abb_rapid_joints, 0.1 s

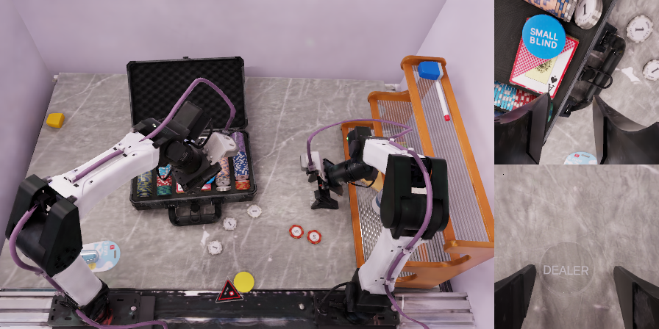R joints -3 107 61 -48 -45 -97, 307 -229 28, 1 71 -71, 100 2 3, 77. L joints -36 96 77 -50 9 23, 280 86 129, 20 -35 -92, -87 -49 -1, 42. Camera -166 1 953, 52 -5 -86, -1 -100 5
T_ROB_R: MoveAbsJ [-3.3,106.6,61.1,-48.1,-45.0,-96.9], vmax, fine, tool0;
T_ROB_R: g_MoveTo 76.6;
T_ROB_L: MoveAbsJ [-36.5,95.6,76.7,-49.8,8.9,23.3], vmax, fine, tool0;
T_ROB_L: g_MoveTo 42.0;

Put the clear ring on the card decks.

T_ROB_R: MoveAbsJ [-3.2,107.9,58.7,-45.8,-45.0,-96.9], vmax, fine, tool0;
T_ROB_R: g_MoveTo 76.7;
T_ROB_L: MoveAbsJ [-44.3,93.5,73.5,-50.2,4.3,14.2], vmax, fine, tool0;
T_ROB_L: g_MoveTo 47.4;
